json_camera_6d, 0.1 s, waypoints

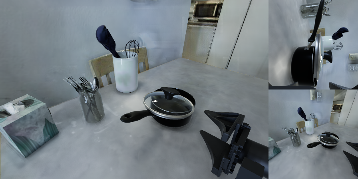R 205 95 375, -67 -28 69, -2 -92 -39, 67. Camera 373, -2 -85 -52
{"arm": {"position": [0.205, 0.095, 0.375], "rotation": [-0.739, 0.270, -0.617, -0.015, -0.922, -0.386], "gripper": 0.067}}

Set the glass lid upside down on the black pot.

{"arm": {"position": [0.206, 0.087, 0.369], "rotation": [-0.744, 0.261, -0.615, 0.017, -0.913, -0.408], "gripper": 0.068}}
